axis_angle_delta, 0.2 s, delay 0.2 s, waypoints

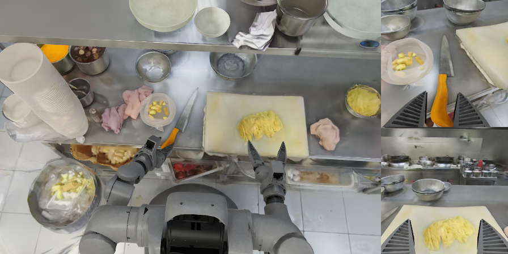R 343 -261 212, 94 0 -35, 0 -100 1, 119. L 366 139 92, 65 -27 -71, -39 -92 0, 52. Camera -47 6 1294, 38 2 -93, 6 -100 0

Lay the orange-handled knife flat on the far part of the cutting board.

left position: 2.2 -0.5 -1.9; rotation: 0.34 -0.29 -0.89 0.3; gripper: 5.3
